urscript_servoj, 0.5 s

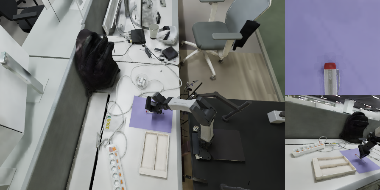R joints -36 114 65 -15 -14 -28, 337 -223 26, 48 -6 -87, -9 -100 1, 10. Camera 415 208 1155, 2 -45 -89, -100 -6 0
servoj([-0.6367, 1.9874, 1.1329, -0.2700, -0.2452, -0.4890])
rq_move(222)

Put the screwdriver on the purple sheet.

servoj([-0.6322, 1.9944, 1.1261, -0.2681, -0.2563, -0.4865])
rq_move(255)
